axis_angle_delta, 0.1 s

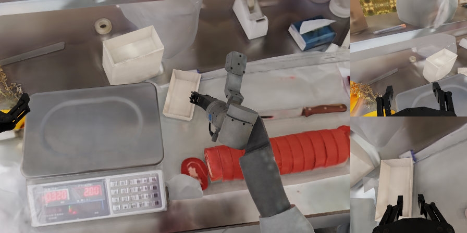R 548 -73 71, 68 13 -72, -20 -92 -35, 27. L 469 331 300, 93 -26 -27, -27 -96 0, 72. Camera 120 47 868, 43 -5 -90, -12 -99 0

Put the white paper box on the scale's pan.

right position: 1.6 0.4 -1.6; rotation: -0.03 0.22 -0.98 4.6; gripper: 2.6
